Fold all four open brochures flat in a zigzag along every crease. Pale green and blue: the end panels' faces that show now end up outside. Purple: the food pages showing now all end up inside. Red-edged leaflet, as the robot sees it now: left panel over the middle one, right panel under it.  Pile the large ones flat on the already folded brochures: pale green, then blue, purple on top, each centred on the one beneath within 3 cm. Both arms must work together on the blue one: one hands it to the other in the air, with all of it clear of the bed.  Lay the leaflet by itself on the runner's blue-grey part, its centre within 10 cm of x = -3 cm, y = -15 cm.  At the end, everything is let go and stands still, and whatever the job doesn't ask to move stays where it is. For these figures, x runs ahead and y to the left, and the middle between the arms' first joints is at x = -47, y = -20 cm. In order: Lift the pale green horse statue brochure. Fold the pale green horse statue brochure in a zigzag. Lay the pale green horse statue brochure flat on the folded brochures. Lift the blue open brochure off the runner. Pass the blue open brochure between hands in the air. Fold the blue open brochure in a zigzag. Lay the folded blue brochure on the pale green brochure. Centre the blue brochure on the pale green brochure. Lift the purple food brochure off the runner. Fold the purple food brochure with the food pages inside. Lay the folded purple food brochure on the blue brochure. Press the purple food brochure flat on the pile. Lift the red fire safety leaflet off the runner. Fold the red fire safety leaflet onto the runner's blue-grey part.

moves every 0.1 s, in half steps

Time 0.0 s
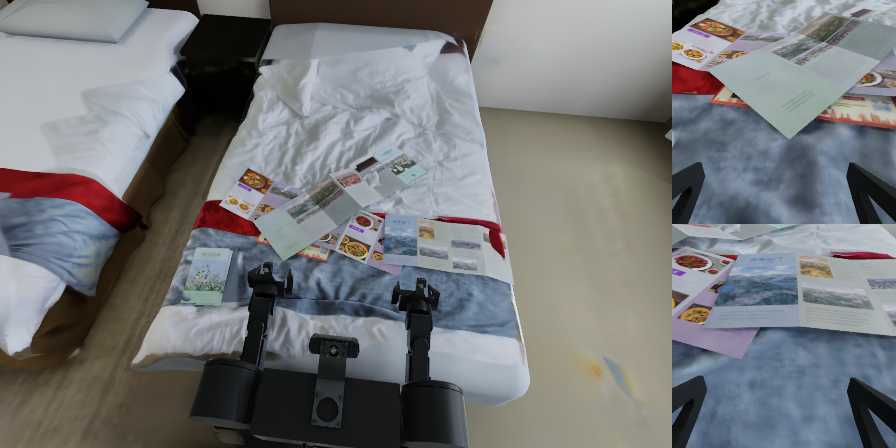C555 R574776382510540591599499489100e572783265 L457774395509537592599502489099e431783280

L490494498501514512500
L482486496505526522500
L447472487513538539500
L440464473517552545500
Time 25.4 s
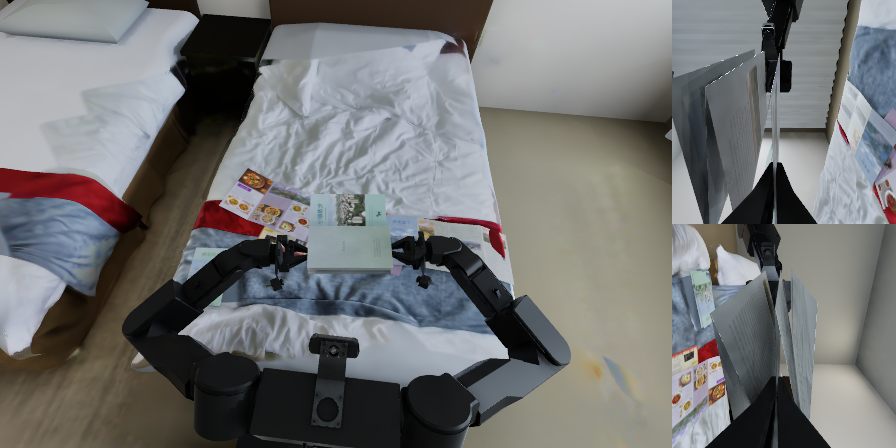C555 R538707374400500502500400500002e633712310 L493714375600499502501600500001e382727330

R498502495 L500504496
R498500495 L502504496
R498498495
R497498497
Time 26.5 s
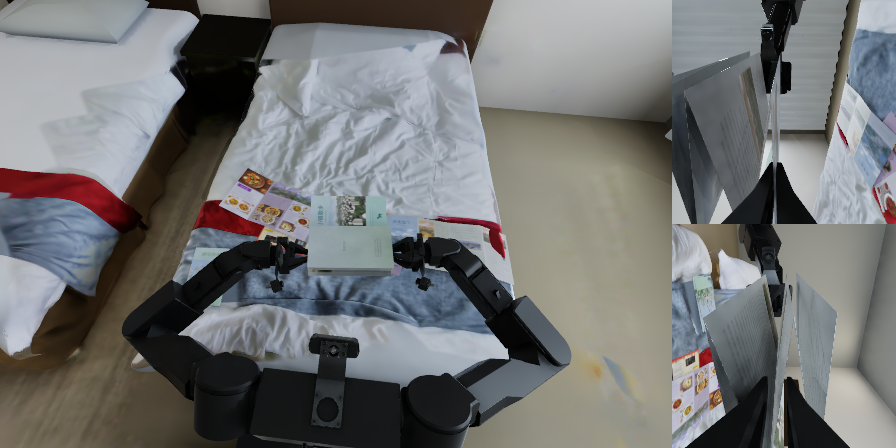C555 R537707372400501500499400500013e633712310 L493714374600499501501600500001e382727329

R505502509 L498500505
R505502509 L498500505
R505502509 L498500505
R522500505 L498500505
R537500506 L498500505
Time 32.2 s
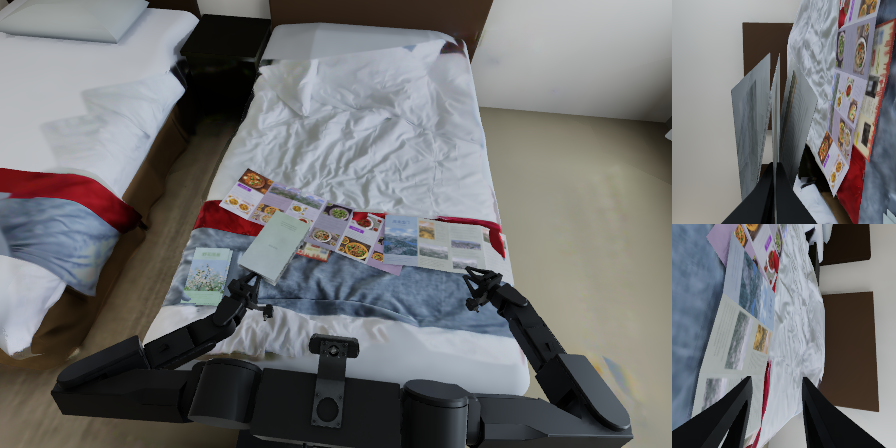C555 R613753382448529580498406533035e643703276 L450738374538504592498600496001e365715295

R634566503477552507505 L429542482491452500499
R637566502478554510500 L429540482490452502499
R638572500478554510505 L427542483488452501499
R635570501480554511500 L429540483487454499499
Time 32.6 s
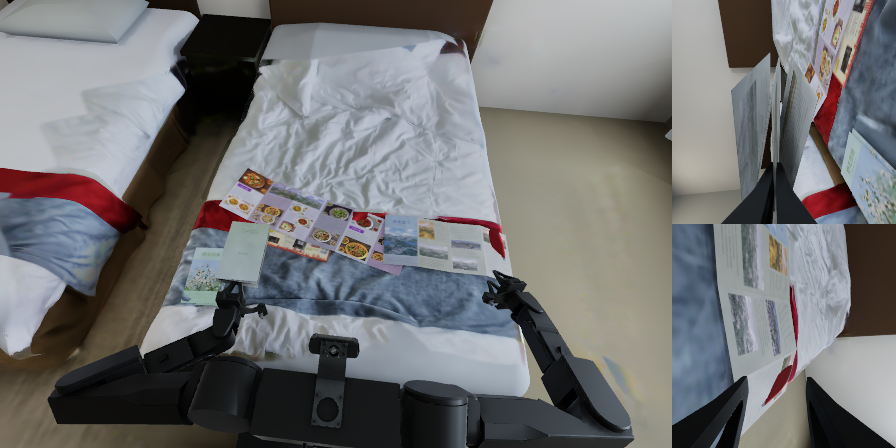C555 R639763384478538590520412543041e643704276 L433747371501512599499599488001e365716292

R610578514484546512500 L426544484486454496499
R583588526488538512500 L422546487486452496499
R541578540494524508500 L422550489486452496499
R513560545498510504500 L423548490488454497499
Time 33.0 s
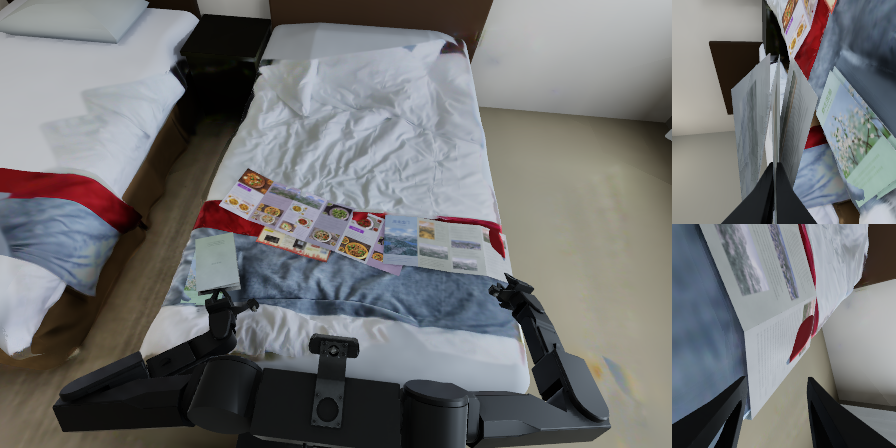C555 R651776389494543590535417542042e641713281 L417755368468521592507598481001e366721289

R504544535 L438538492492462499499
R504540521 L454530495495472498499
R505534504 L476518496496484498499
R503526499 L489508500
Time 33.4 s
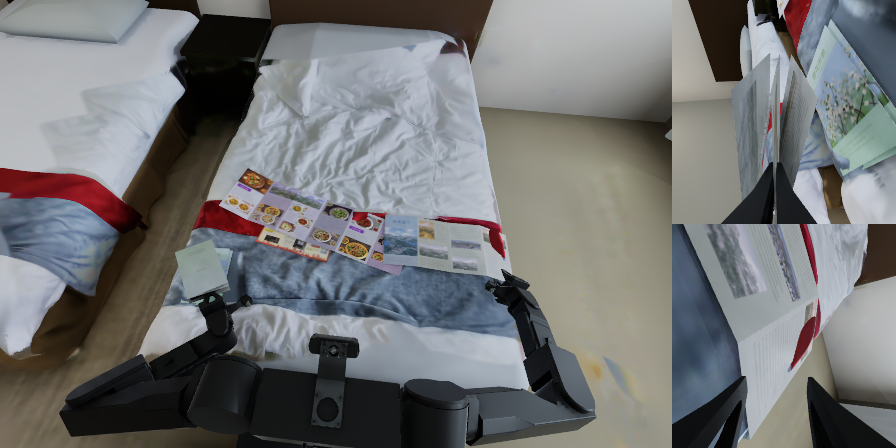C555 R651779393495543590536417541042e640718286 L410759367453524585511597479001e367725287

R501520498 L496502500
R499520497 L497502501
R501520498 L497502501
R501520498 L497502501
R498514499 L496502500
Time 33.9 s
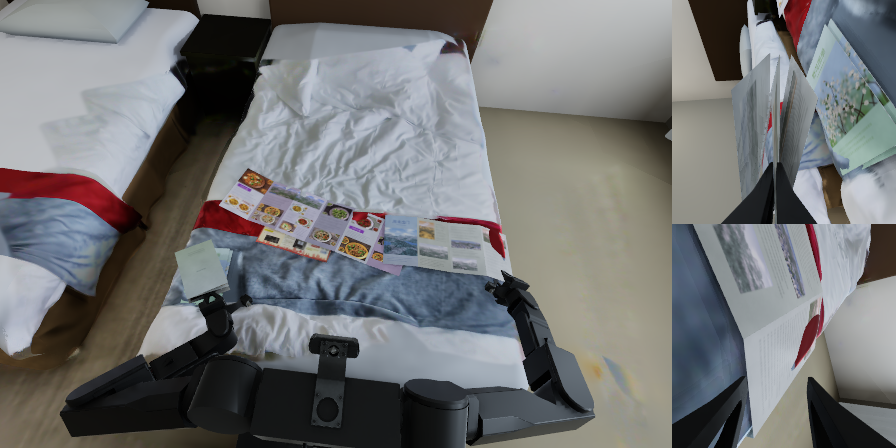C555 R652781393496544590536417542042e639718286 L410759367453524585511597479001e368725287

R497508501
R500504500
hold
hold
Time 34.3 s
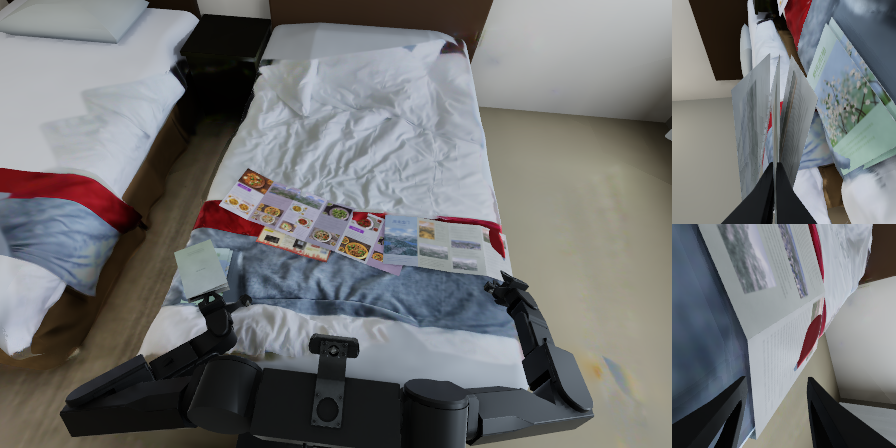C555 R652782393496544590536417542042e639719286 L410759367453524585511597479001e368725287

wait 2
L492528514495502498499
L484552530492502494499
L482538525495498498499
L484534530495498498499
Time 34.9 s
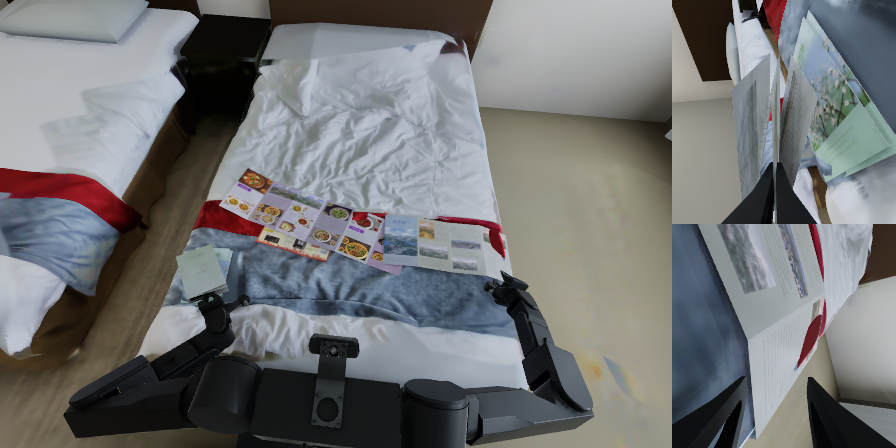C555 R652782393496544590536417542042e639719286 L407768371454531583514595473001e368728287

L487542538494502495499
L484530530e512526503
L492530507485498493514e504510502
L502536495475498487505
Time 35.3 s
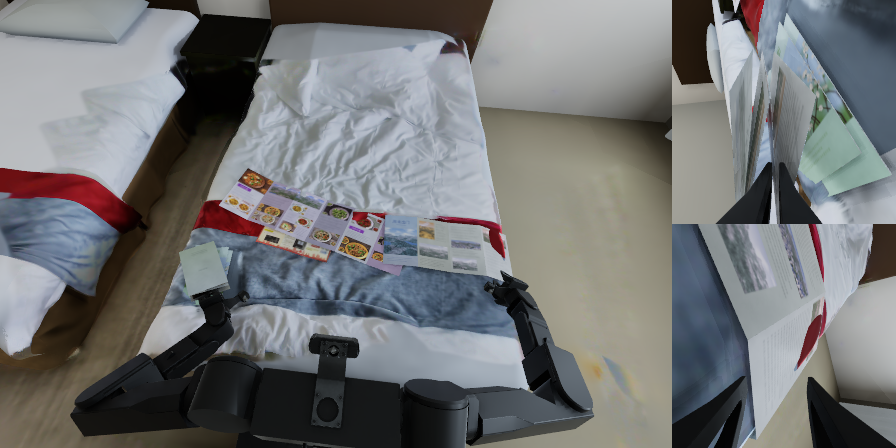C555 R652782393496544590536417542042e639719286 L406775374456541580521591464006e369730288

L507526494473500488500
L508520497472502485500
L506510501475504487500
L507518494473504488500
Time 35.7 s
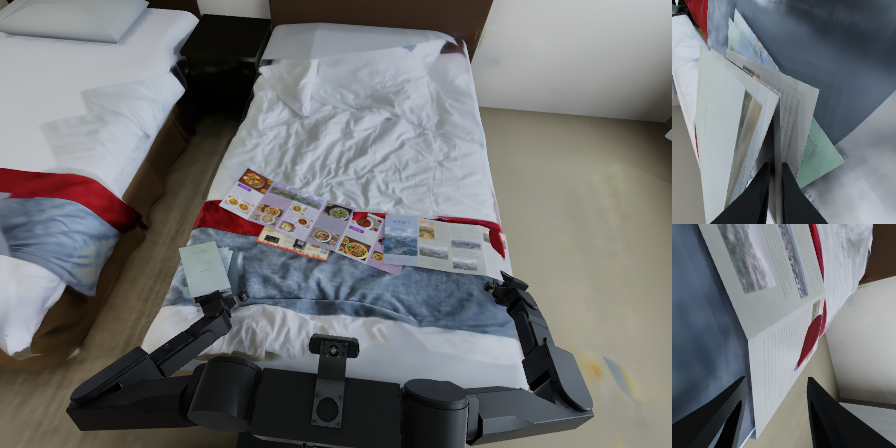C555 R652782393496544590536417542042e639719286 L406781372462562569531579446009e368726290

L507520494474502489504
L507522494478502490500
L501516498485502495500
L499502508493500497500
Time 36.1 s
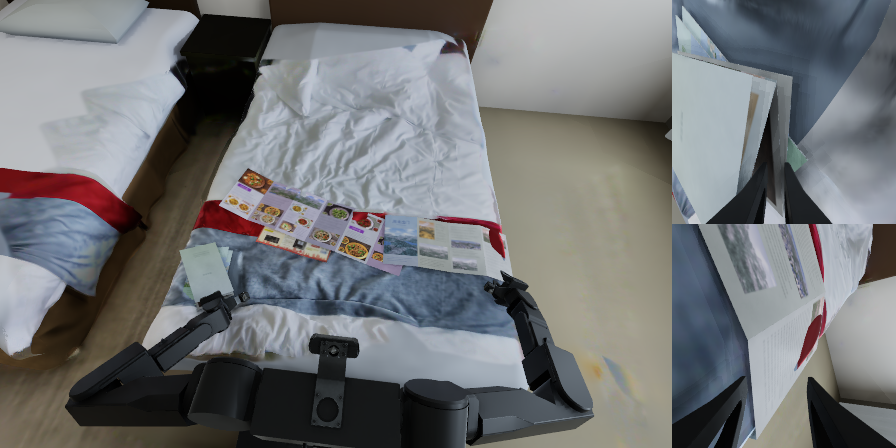C555 R652782393496544590536417542042e639719286 L408786370468575558536566435011e368725291

L500496511499500497508
L498492510502502501508
L499492508
L497490507
